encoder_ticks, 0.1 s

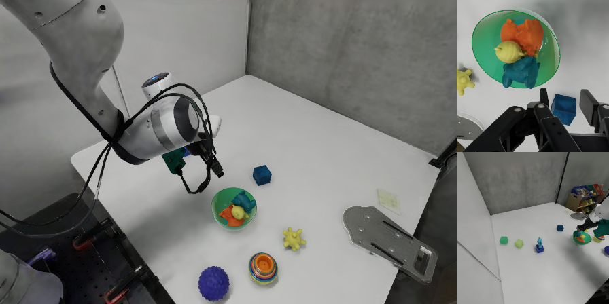R joints 14 19 -19 -139 -55 171 67, 541 -32 190, 30 -24 -92, 29 94 -15, 40. Camera 195 -399 750, 53 49 -69, 69 -72 2
2205,2263,1830,472,1420,3999,2811,40

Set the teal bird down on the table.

2082,2276,1900,478,1524,4021,2643,40
